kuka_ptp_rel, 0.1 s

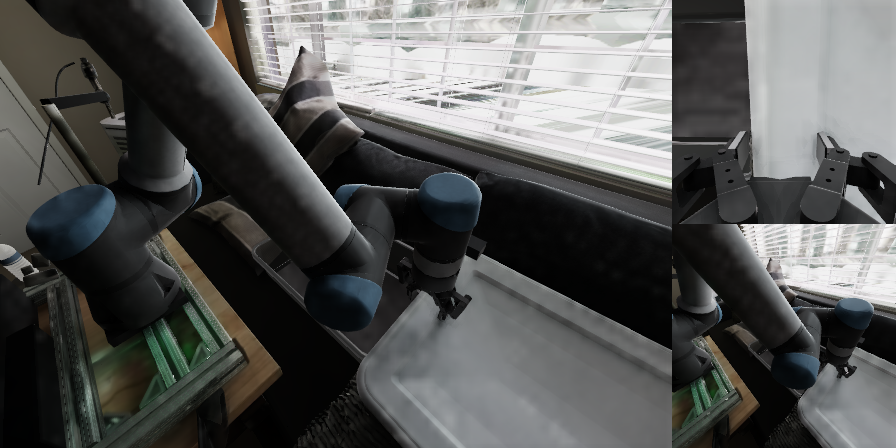R joints -242 -58 114 -148 -81 -62, 410 -409 301, 15 5 -99, 0 -100 -5, 57. Camera 67 -539 782, 52 59 -62, 71 -70 -6

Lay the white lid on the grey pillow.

PTP_REL {A1 -0.09, A2 -0.02, A3 0.12, A4 -0.20, A5 0.18, A6 -0.09}
GRIP(85.0)
